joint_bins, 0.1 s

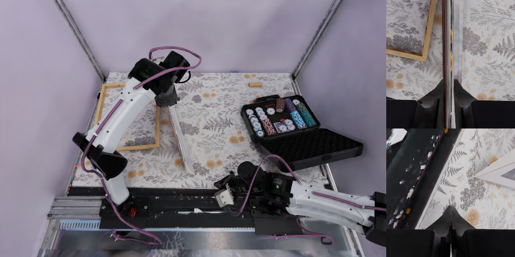R joints 64 40 15 -12 -21 -56, 76 -67 78, 0 82 -57, 75 37 54, 0. L joints -38 106 125 -87 -27 -50, 327 120 282, 55 15 -82, 30 -95 2, 10. Camera -121 11 854, 51 2 -86, 0 -100 -2

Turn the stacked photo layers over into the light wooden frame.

132 152 132 147 127 124 0 128 127 125 130 128 128 0
